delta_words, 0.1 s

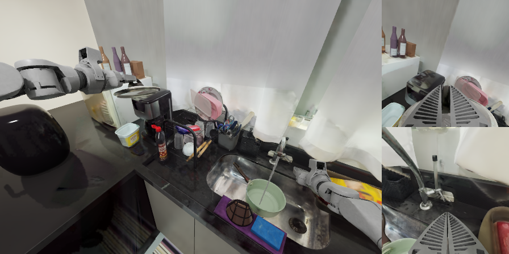R 570 658 584, 19 50 84, 98 0 -22, 0. L -258 188 674, 29 27 92, 94 -27 -21, 16. Base. Camera 894, 0 54 84, 100 1 0

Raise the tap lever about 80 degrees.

R right 4 down 10 away 7 tipaway 0 L right 0 tipaway 0 close 16 B500500500
